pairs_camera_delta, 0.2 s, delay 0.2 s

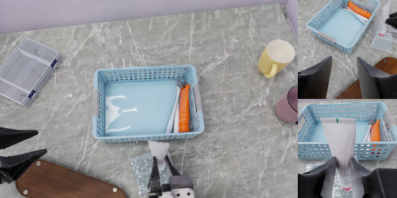R 29 147 619, -11 -92 38, 99 -7 10, 25. L -233 89 525, 81 -42 41, 56 77 -32, 44. Camera 743, 0 -39 -92

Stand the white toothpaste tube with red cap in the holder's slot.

R: position x=+0 y=+4 z=+7 rotation rx=-0.1 ry=+0.6 rz=-0.4 grip=-25 | L: rotation rx=-0.1 ry=+0.1 rz=+0.0 grip=+1
